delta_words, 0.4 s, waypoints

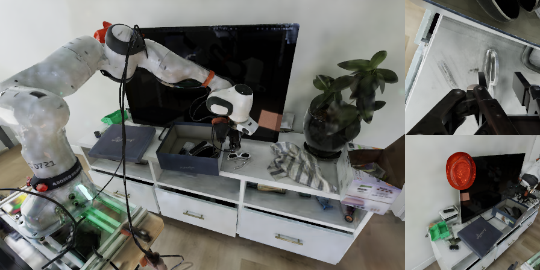R 116 607 778, -7 97 23, -10 -24 97, 37. Camera 906, -3 56 83, 100 5 0

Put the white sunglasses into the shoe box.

R right 14 down 46 away 16 cw 1 tipright 1 open 1
